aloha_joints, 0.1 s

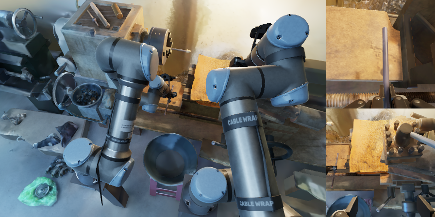R joints -72 -53 -113 -78 81 16, 370 -313 420, 47 -1 -88, 0 -100 2, 88. L joints -97 -135 -120 11 83 -12, 587 15 -100, 42 -17 -89, 1 -98 19, 10. Camera -215 -136 960, 55 13 -83, 24 -97 0
[-1.691, -2.362, -2.091, 0.199, 1.450, -0.202, 0.12, -1.252, -0.921, -1.969, -1.359, 1.408, 0.271, 1.00]

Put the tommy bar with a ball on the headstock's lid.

[-1.724, -2.049, -2.298, 0.077, 1.562, -0.186, 0.00, -1.252, -0.921, -1.969, -1.359, 1.408, 0.271, 1.00]
